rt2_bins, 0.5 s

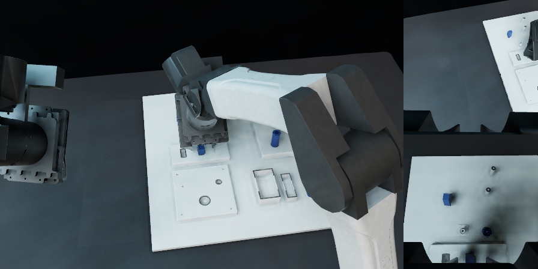R 432 -76 33, 53 -2 -85, -3 -100 0, 39. L 297 169 178, 59 -16 -79, -26 -97 0, 30. Camera -112 -3 708, 64 -9 -76, -15 -99 -2

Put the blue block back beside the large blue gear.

0 129 128 131 129 126 127 255 128 128 128 128 128 128 153
